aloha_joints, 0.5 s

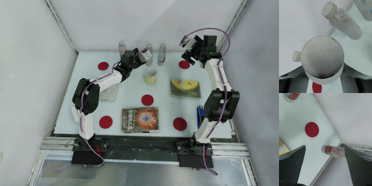R joints -3 104 96 -27 -19 -58, 523 -303 256, 80 29 -53, 60 -53 60, 87. L joints -31 116 86 12 -9 44, 540 52 198, 90 -34 -29, -44 -57 -69, 57. Camera -175 -24 950, 50 5 -86, 4 -100 -3
[-0.534, 2.027, 1.499, 0.216, -0.161, 0.765, 0.66, -0.059, 1.808, 1.681, -0.479, -0.333, -1.006, 0.99]

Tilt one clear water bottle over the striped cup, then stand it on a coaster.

[-0.388, 1.930, 1.395, 0.213, -0.129, 0.528, 0.34, -0.059, 1.808, 1.681, -0.479, -0.333, -1.006, 1.00]
